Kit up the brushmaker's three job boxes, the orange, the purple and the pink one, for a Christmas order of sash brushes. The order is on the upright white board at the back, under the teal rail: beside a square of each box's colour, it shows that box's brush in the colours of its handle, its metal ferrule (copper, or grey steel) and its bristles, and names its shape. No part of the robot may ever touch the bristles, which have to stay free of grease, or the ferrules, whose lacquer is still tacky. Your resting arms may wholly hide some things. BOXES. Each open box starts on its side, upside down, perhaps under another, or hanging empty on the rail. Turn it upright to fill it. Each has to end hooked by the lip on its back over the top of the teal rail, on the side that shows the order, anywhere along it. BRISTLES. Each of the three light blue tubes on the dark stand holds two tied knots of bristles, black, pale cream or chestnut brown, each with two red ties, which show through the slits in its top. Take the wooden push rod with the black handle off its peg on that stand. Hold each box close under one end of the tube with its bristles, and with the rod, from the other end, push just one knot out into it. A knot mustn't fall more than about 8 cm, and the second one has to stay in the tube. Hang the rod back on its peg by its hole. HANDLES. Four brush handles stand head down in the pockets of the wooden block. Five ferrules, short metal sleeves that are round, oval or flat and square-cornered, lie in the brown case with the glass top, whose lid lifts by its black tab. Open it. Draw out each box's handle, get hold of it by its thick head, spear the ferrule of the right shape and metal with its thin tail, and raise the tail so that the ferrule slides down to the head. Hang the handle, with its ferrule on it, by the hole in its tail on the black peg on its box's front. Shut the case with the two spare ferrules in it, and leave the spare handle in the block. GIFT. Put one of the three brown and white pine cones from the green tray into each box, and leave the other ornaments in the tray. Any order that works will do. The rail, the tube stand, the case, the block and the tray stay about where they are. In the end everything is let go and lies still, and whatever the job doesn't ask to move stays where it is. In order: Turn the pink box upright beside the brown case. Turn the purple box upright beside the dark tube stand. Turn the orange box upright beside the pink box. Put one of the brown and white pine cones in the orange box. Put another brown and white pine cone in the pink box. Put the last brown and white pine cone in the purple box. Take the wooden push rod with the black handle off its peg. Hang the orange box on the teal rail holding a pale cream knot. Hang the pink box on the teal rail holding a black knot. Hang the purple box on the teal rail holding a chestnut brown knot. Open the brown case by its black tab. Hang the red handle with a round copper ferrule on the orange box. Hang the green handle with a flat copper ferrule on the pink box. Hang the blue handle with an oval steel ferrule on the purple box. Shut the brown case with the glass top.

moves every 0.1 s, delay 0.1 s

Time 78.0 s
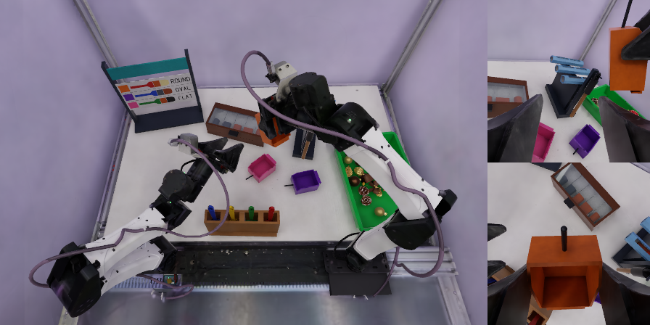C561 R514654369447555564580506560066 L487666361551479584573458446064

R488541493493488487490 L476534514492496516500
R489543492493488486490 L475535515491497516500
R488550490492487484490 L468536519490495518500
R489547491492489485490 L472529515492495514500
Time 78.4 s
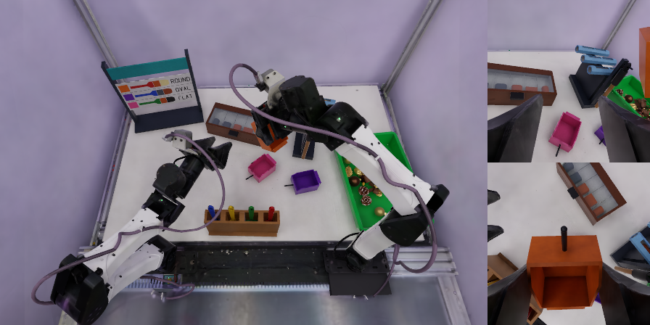C561 R511660367446561558574501567066 L477672366546490588581464453064

R489549490492488485490 L475525513492497514500
R491548490492488485490 L474522514493497514500
R490551488491486484490 L466522519493495515500
R492546489492488485490 L473516517494496513500
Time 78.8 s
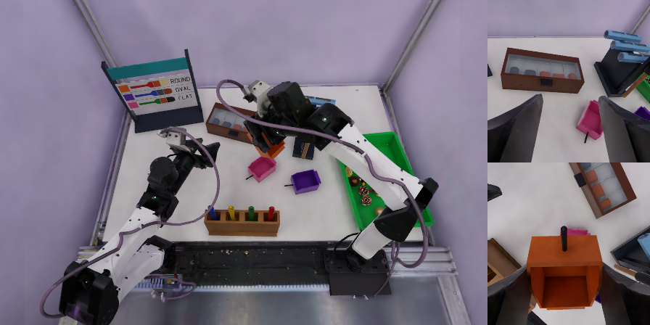C561 R508668366448569551567496574066 L467680371541501591588471461064

R492548488491488485490 L475515516494497513500
R493548487492488484490 L474515516494497513500
R492551486491487483490 L465516520494495514500
R494547488492488485490 L472514517495496512500
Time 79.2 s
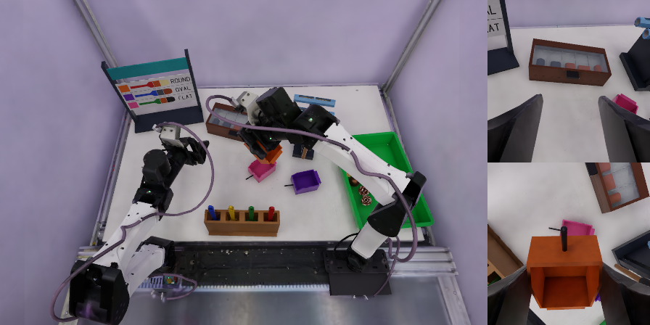C561 R506675364451576543559492581066 L458685375535511593592479468064

R495548487491488485490 L472514516495497512500
R496546487492488485490 L471513517495498513500
R495549485491486484490 L463514521494496514500
R496545486492488485490 L471510517495497512500
